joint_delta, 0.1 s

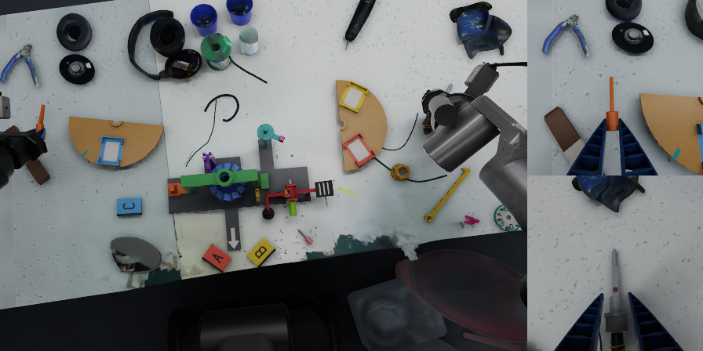R joints -46 -62 64 -62 -40 41 -12, 491 -502 52, 45 -36 -82, -62 -78 0, 31. L joints -68 63 -113 -58 22 -7 -4, 527 420 63, 62 -7 -78, -11 -99 1, 14. Camera 241 -57 859, 17 -2 -99, -11 -99 0

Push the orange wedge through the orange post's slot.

R500500500500500500500499 L524487556509425443523486
